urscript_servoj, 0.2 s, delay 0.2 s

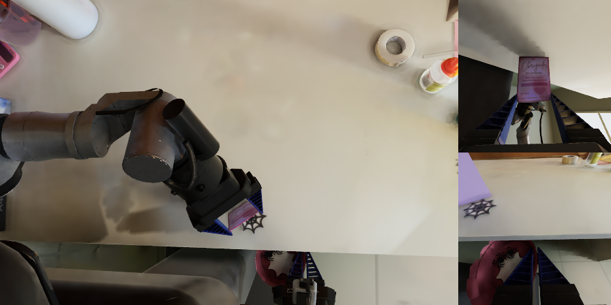R joints 47 -28 39 -80 -42 -47 -114, 26 -242 -48, 85 1 -53, 1 -100 0, 11. L joints -59 18 -73 -96 83 68 -28, 105 -126 87, -46 -34 -82, 60 -80 0, 70. Camera 176 -210 842, 7 15 -99, 1 -99 -15
servoj([0.8187, -0.4864, 0.6788, -1.3949, -0.7305, -0.8166, -1.9840]) # right
rq_move(227) # right
servoj([-1.0247, 0.3218, -1.2761, -1.6771, 1.4423, 1.1933, -0.4862]) # left
rq_move(83) # left

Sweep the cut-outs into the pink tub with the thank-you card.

rq_move(255) # right
servoj([-1.0214, 0.3130, -1.2833, -1.6848, 1.4329, 1.1891, -0.5003]) # left
rq_move(182) # left
